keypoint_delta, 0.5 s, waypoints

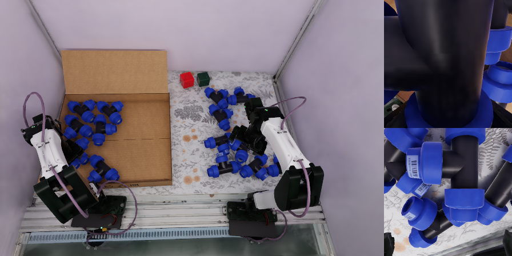R 271 837 401, -4 100 3, 89 5 -45, 92. L -400 870 324, -3 100 -4, 57 5 82, 55. Camera 989, 6 87 50, 100 -7 0

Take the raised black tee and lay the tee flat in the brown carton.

R505502492506507492514494488 L502506489497500465514494491
